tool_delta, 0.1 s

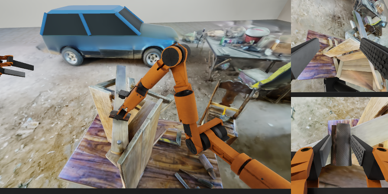R -110 405 355, -54 83 13, 25 1 97, 37. L -498 276 475, 49 65 58, 85 -49 -16, 72. Base. Camera 1062, 0 66 75, 100 0 0

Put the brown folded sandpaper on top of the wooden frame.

R499502502499500499463 L500500500500500500500 B500500500
